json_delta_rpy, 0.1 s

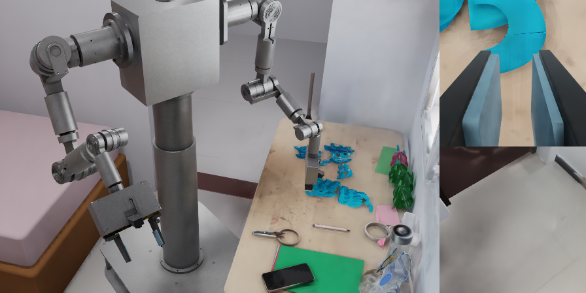R 528 -395 442, 73 1 -68, 2 -100 1, 82. L 259 474 47, 0 0 -100, 72 -69 -1, 12. Base. Camera 1310 -736 1307, -67 48 -56, 59 81 0

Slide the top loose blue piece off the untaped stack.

{"left": {"position": {"x": 0.6, "y": 0.6, "z": -2.4}, "grip": 0.02}}
